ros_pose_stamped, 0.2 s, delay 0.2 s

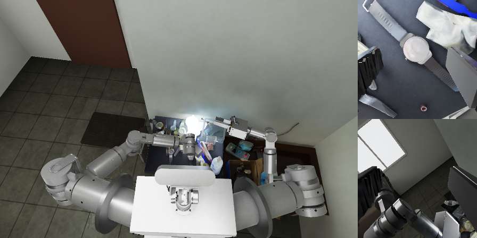R 427 -185 488, 33 94 -2, 77 -28 -58, 60. L 398 -67 99, 9 -9 -99, -71 -70 0, 61. Camera -172 11 1486, 52 2 -86, 3 -100 0
right_pose: {position: {x: 0.4265, y: -0.1851, z: 0.4875}, orientation: {x: -0.681, y: -0.218, z: -0.422, w: 0.558}}
right_gripper: {position: 0.0598}
left_pose: {position: {x: 0.3980, y: -0.0670, z: 0.0986}, orientation: {x: 0.921, y: -0.384, z: 0.062, w: 0.025}}
left_gripper: {position: 0.0606}

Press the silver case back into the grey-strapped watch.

finished: true
